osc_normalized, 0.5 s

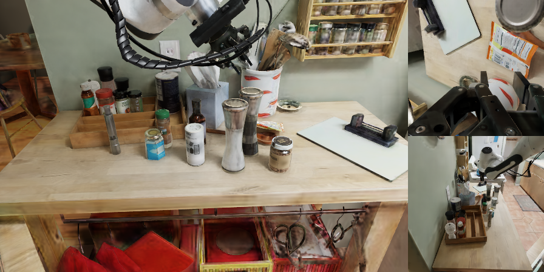R 759 -38 234, 51 -31 -80, -65 48 -60, 36. Camera 183 -575 460, 54 68 -50, 77 -63 -3

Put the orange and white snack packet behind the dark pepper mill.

[0.001, 0.001, -0.003, 0.000, 0.000, 0.000, 0.17]
